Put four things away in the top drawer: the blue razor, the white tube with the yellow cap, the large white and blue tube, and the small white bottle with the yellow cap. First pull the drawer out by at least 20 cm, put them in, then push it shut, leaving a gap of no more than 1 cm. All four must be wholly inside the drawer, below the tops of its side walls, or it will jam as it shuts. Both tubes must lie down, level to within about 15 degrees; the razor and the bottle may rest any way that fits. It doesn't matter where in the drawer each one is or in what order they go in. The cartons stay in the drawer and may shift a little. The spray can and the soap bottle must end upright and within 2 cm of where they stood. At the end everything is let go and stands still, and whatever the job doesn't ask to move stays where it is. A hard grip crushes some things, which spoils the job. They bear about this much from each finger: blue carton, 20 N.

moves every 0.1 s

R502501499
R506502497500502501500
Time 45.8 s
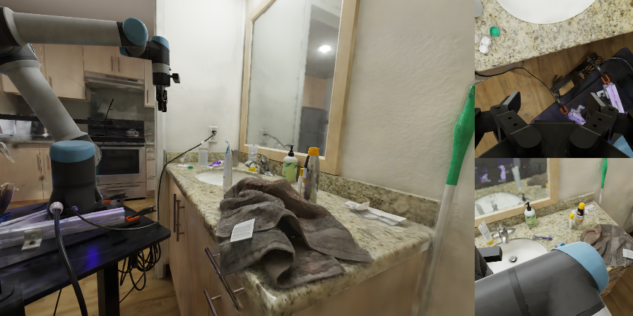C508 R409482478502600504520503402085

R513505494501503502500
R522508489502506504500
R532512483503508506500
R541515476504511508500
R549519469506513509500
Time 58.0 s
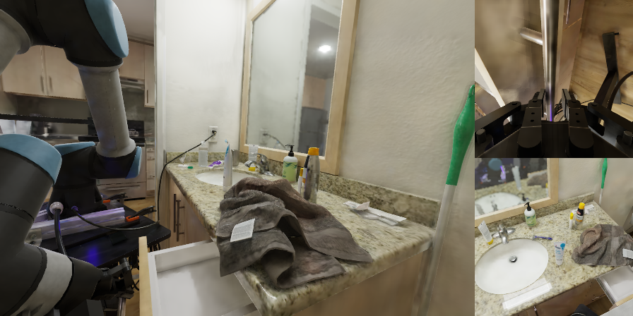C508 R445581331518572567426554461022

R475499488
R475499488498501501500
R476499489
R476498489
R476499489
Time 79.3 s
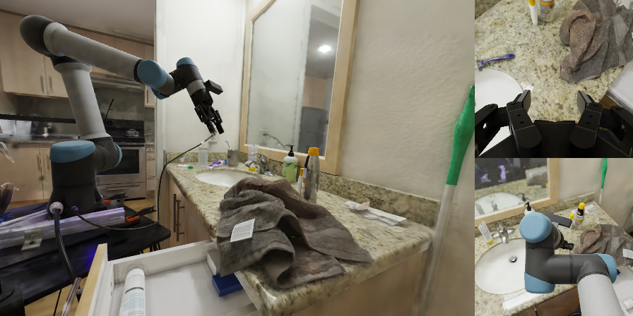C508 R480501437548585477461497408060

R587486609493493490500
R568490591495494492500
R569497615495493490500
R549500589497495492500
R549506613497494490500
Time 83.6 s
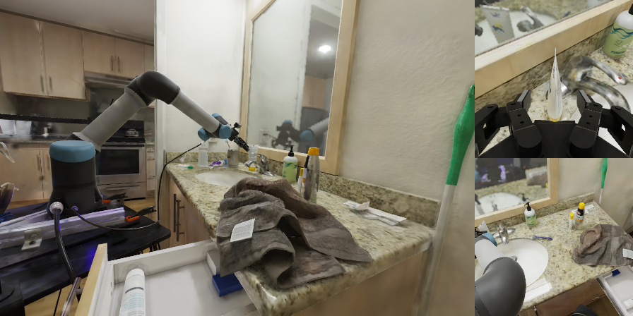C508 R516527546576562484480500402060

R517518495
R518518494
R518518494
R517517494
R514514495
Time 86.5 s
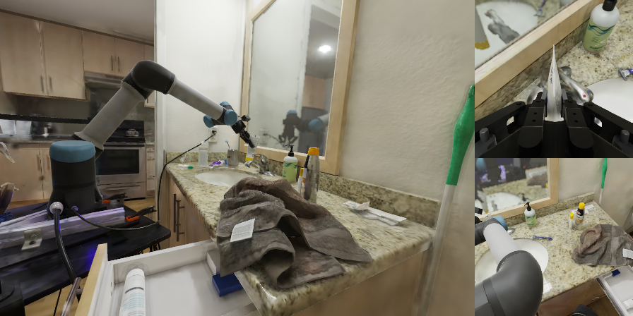C508 R520519530561577482467504406015

R477450430514518525490
R476450429514518525490
R476449430514518525490
R482459447511514519490
R482458447511514519490
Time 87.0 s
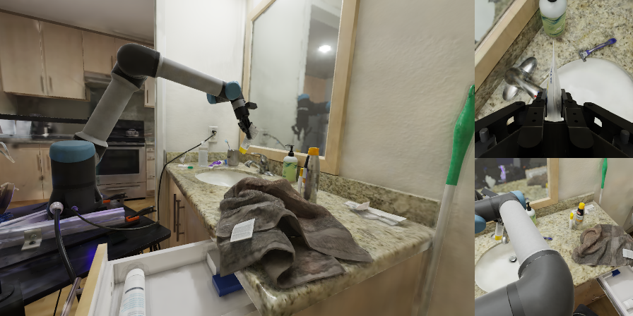C508 R514507511537591484451504413015

R482458446512514519490
R481454441513516521490
R479451436514517523490
R478449434514518524490
R478447433515518525490
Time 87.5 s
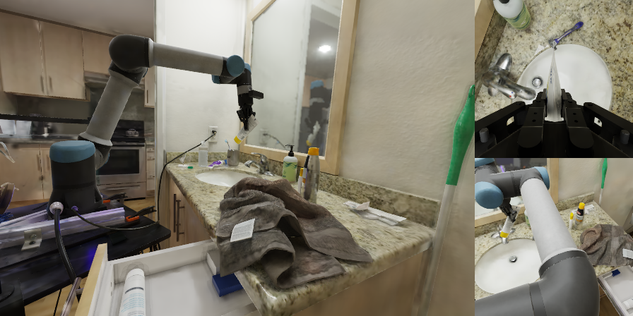C508 R508495492510599492436501424015

R477447432515518525490
R477446432515518525490
R477446432515518525490
R482458449511514518490
R488470465508509512490
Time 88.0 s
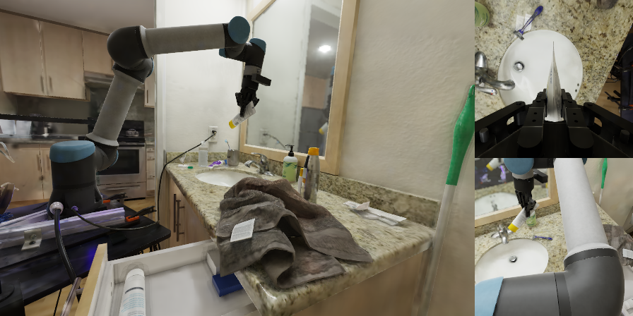C508 R502480472485599507424492436015

R493482481504505506490
R497490491502503503490
R499494496
R500496498
R500498499
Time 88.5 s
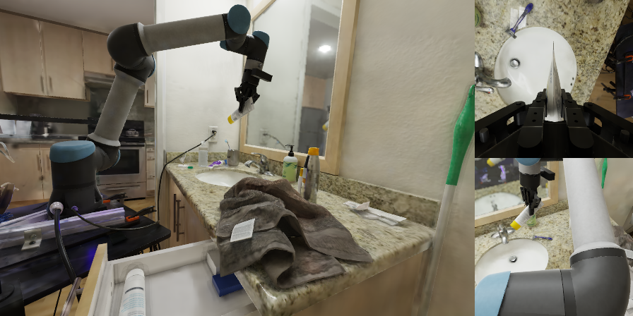C508 R501477469481598510422491438015

hold
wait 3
R503504493
R511516471499501503490
R519534437499504506490
R526555395498507510490
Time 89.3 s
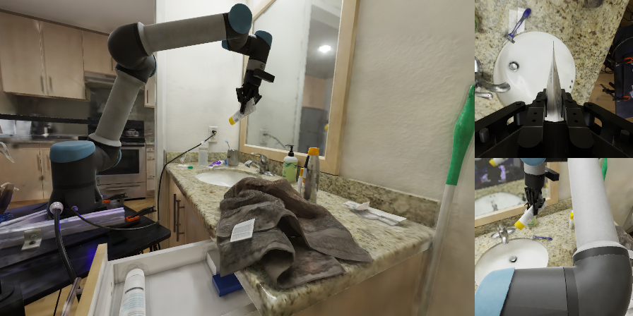C508 R503479465480597510421490439015

R522550406499506509490
R519565374499508512490
R512550403500506510490
R504566369501508513490
R500552398501506510490
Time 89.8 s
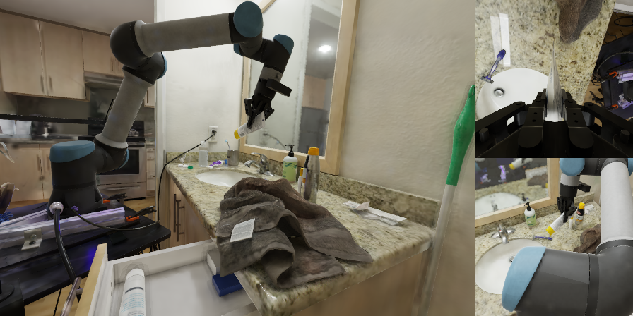C508 R510497429470595511418480446015

R488569363503508514490
R487555393503507511490
R470571362505509514490
R473555393504507511490
R452569367507509514490
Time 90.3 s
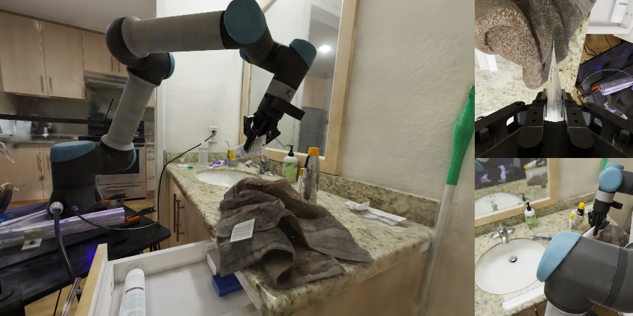C508 R506515392459590517417471452015

R459554399506507510490
R439565379510509512490
R450550410508507509490
R431559396511508511490
R444545423509506508490
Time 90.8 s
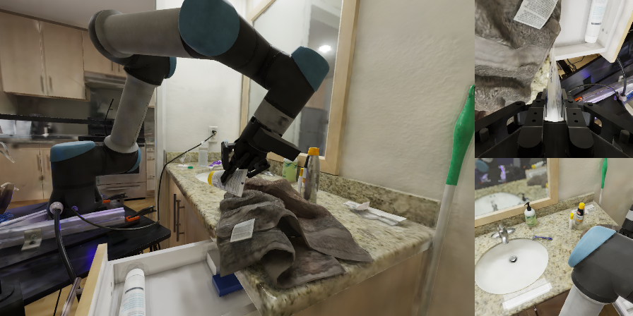C508 R493530363452584527417466456015

R429552416511508509490
R421553418512508508490
R435542436510507506490
R436539444510506506490
R449530459508505504490
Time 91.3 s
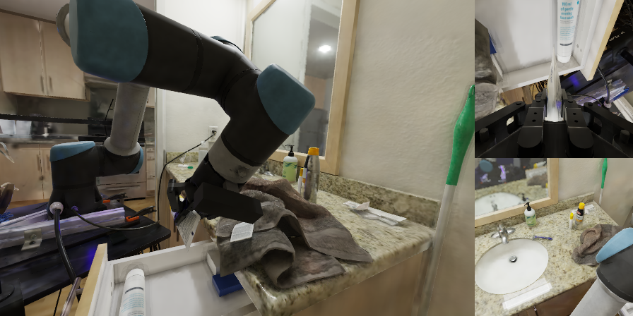C508 R471545337448576540416464459015

R464521473506503503490
R477514484504502502490
R487508492
R493505497
R495503499
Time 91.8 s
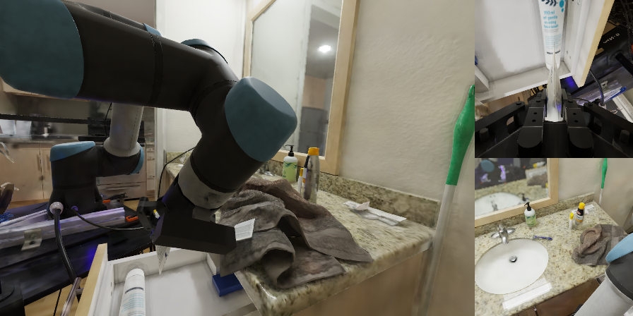C508 R465549332448573544416464460015

R497502500
R497502501
R498501501
hold
hold
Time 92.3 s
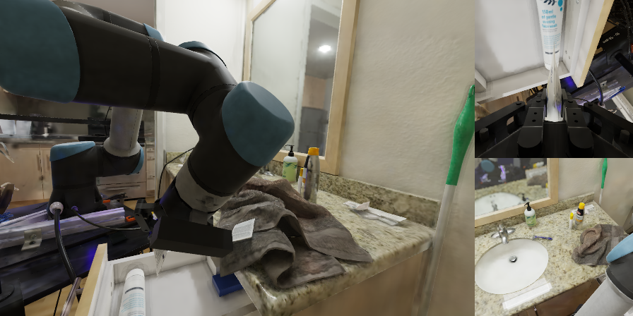C508 R464549332448572545416464460015

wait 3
R501505500
R501511500
R501517500
R501522500
R500524500
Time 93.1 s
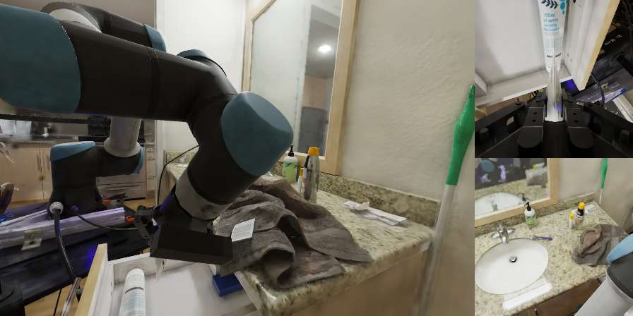C508 R464553332448573545416464460015

R500525500
R500525500
R500525500
R500525501
R500525501
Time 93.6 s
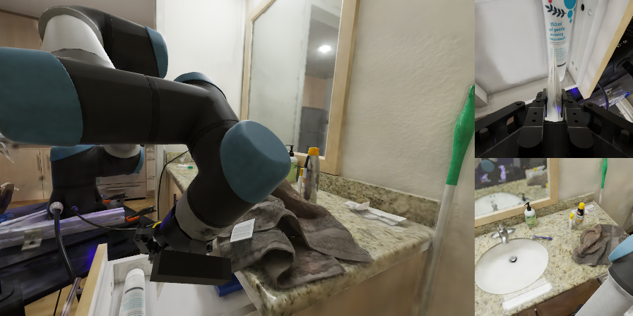C508 R464560332448573545416464460015

R500526501
R500526501
R500526500
R500525500
R500525500
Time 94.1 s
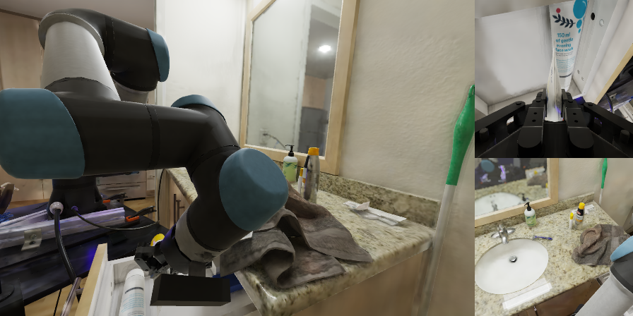C508 R464567332448573545416464460015

R499525501
R499526501
R499526501
R499526500
R500526500
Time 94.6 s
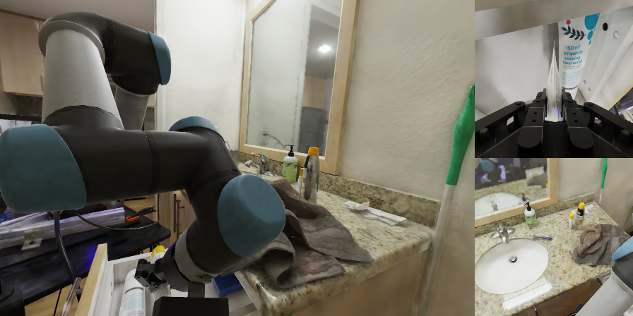C508 R464575332448573545416464460015

R500525500
R500522500
R499518500
R499513500500500500519
R499508500500500500519
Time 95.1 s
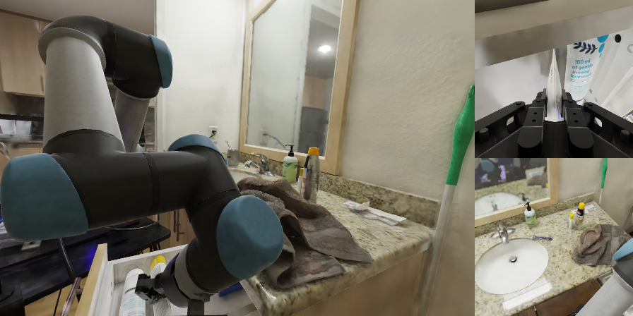C508 R464580332448573545416464460015

R499505500500500500519
R499503500500500500519
R500502500500500500513
hold
hold
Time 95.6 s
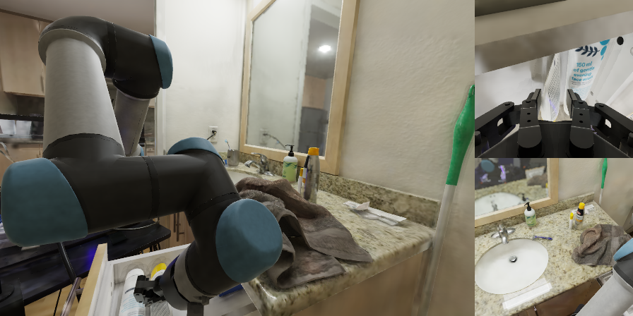C508 R464581332448573544416464460034

hold
hold
hold
hold
hold
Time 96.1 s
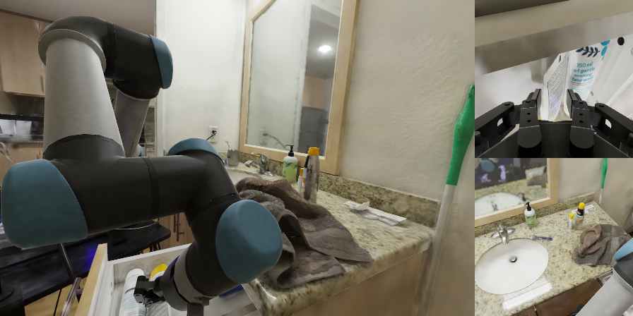C508 R464582332448573544416464460034

R512483490
R524466479
R512456493492500496538
R496452509485500493538
R478452528478500489538
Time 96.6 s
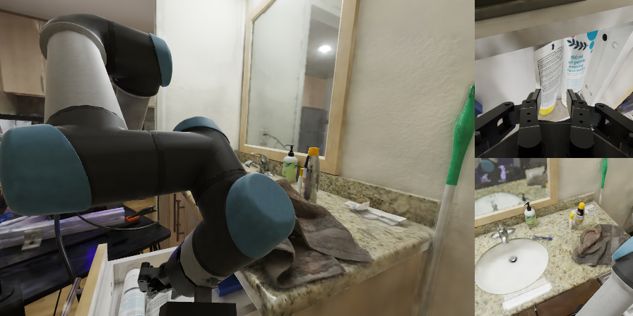C508 R466573330450576541415464462041

R466452540473500487538
R459453547471500485525
R456453550469500485510
R454453552469500485500
R453453553469500485500
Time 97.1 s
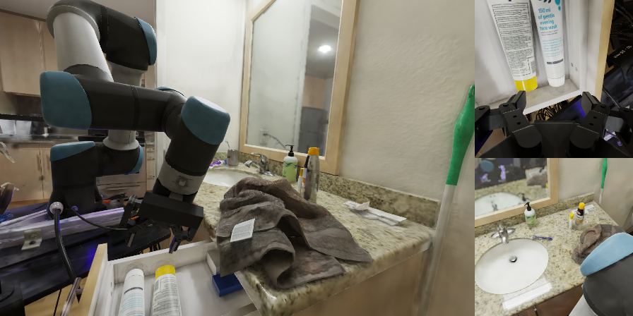C508 R456561341461590519410467471072

R453454553469500484500
R453454553469500484500
R453454552468500484500
R452454552468500484500
R452454552468500484500
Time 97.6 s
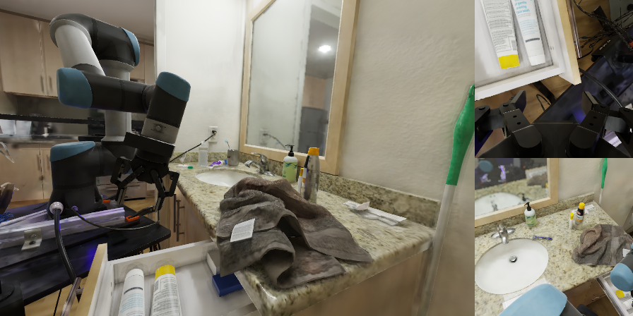C508 R440545358477596485405475481072

R452454552469500484500
R452454552469500484500
R453454552469500484500
R453454552469500484500
R452454551469500484500
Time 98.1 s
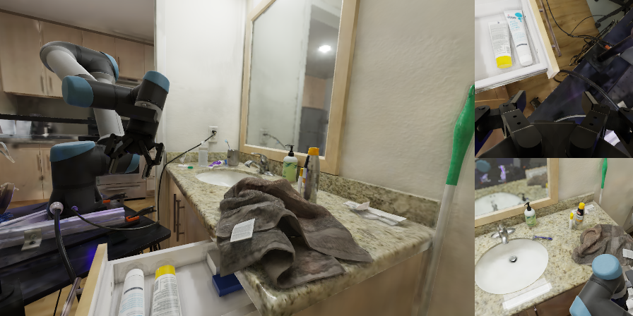C508 R427532372491590458402485487072

R464465539476500488500
R475476526484500492500
R485487515491500495500
R492493508496500497500
R496497504
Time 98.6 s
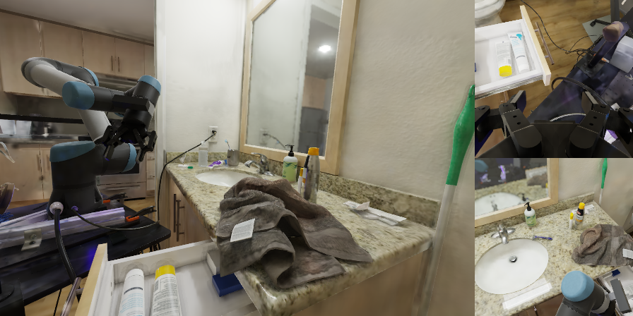C508 R418524381500581441401493490072

R498499502
hold
hold
hold
hold
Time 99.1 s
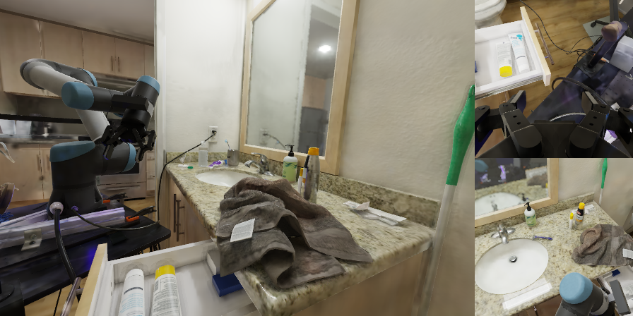C508 R417523382501580440401493490072

hold
R502498499
R507493498
R515485497
R526474495
R539464493499501500500
R552455492
R566448491
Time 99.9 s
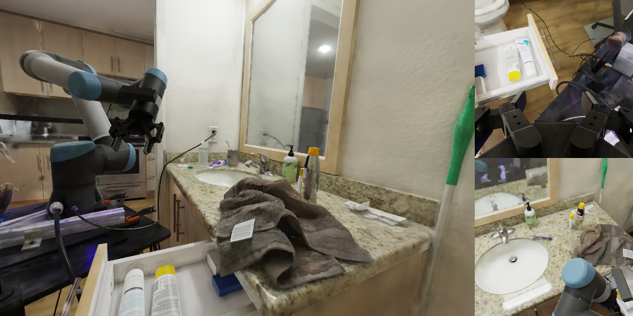C508 R426516380500580440401493490072

R579444492498501500500
R593442494
R605443497498501500500
R617446503497502500500
R593461504
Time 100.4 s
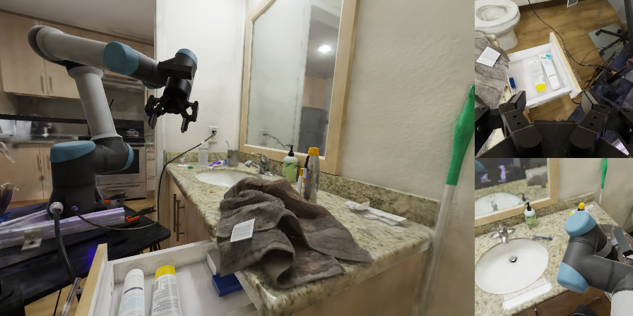C508 R453499379499579439401493492072

R601466510497501499500
R609472516497501499500
R623477525496500498500
R600484522497500499500
R607491530496500499500
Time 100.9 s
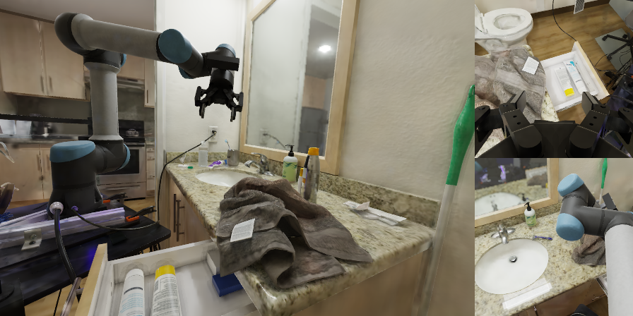C508 R485491384500577437401493493072

R611499538496500498500
R621507549495500498500
R596508542496500498500
R597516550496500498500
R596524557495500498500
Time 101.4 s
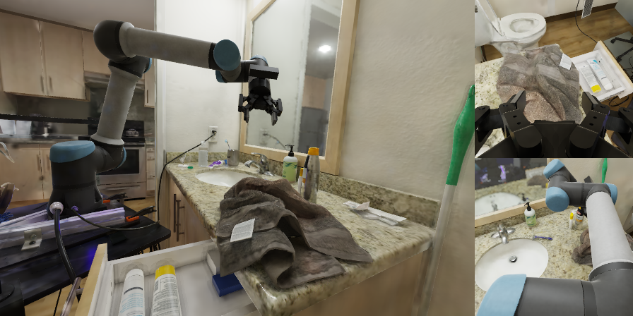C508 R516492397501575433400495493072

R598532566495499497500
R597540574494499497500
R573534559496499497500
R566537560496499497500
R559539560496499497500
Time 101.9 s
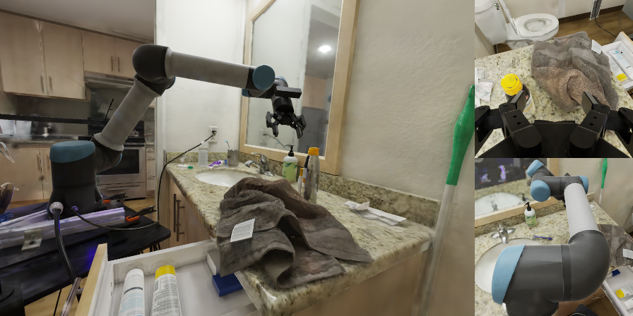C508 R541502416503571430400497492072

R555542562496499497500
R550543561496499497500
R542540556496499498500
R533534547497499498500
R523526535498499499500
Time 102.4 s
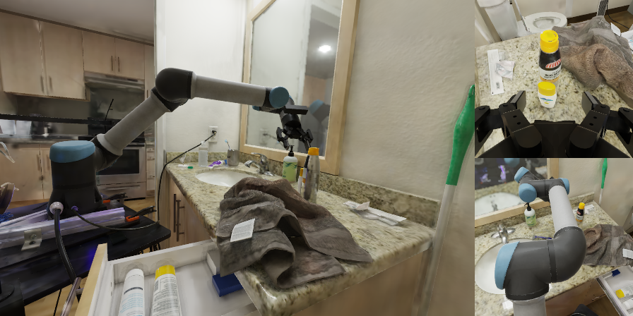C508 R554513432506569428400499491072

R514517522
R508510513
R505506507
R503503504
R502502502
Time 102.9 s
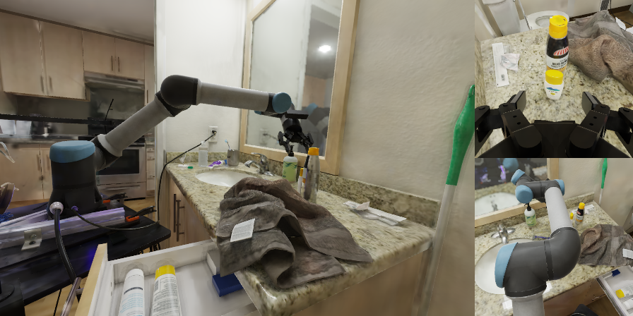C508 R558517437506568427400500491072

R502501502
R501501501
hold
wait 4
R500505496
R500509492
